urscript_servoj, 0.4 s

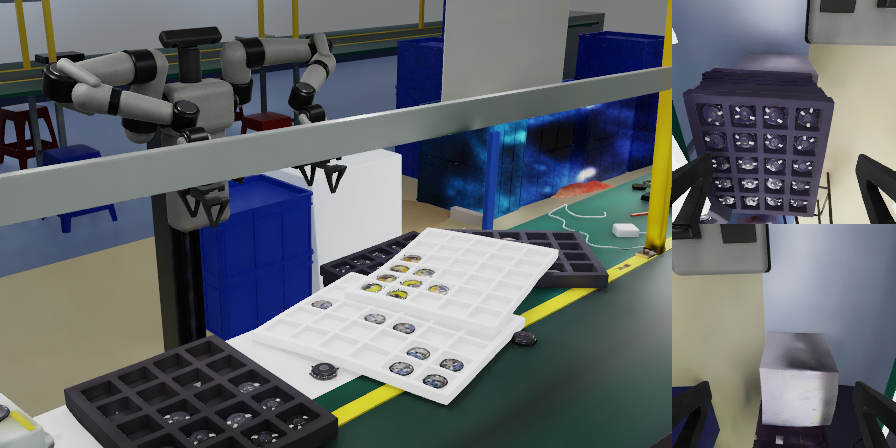R joints -73 77 -78 -142 6 56 -64, 341 -185 210, -3 0 -100, 100 -3 -3, 89. L joints -75 76 -79 -142 4 56 -64, 350 189 215, 1 3 -100, -100 -1 -1, 89. Torso joints 669. Base. Camera 1835 -1147 833, -69 64 -34, 68 73 0
servoj([-1.2825, 1.3433, -1.3618, -2.4854, 0.1026, 0.9821, -1.1095]) # right
rq_move(2) # right
servoj([-1.3017, 1.3304, -1.3701, -2.4738, 0.0665, 0.9752, -1.1161]) # left
rq_move(2) # left
set_torso([0.669])
set_base([0.000, 0.000, 0.0000])

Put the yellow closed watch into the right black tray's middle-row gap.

set_base([0.020, -0.002, 0.0000])
